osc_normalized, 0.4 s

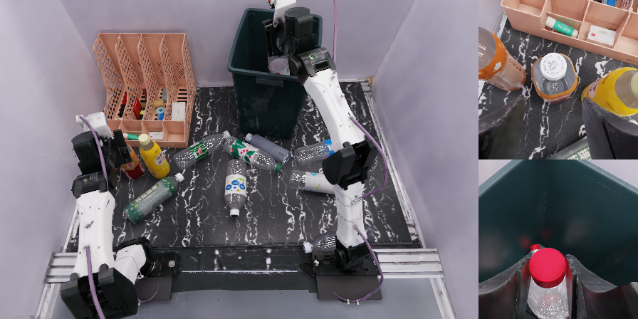R 577 -94 386, 93 27 -24, 32 -93 16, 30. L 292 394 216, 84 25 -48, 28 -96 -1, 56. Camera -179 4 954, 51 1 -86, 0 -100 -2

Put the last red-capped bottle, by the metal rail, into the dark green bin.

[0.073, -0.052, -0.259, 0.088, 0.178, -0.011, 1.00, 0.000, 0.000, 0.000, 0.000, 0.000, 0.000, -0.29]
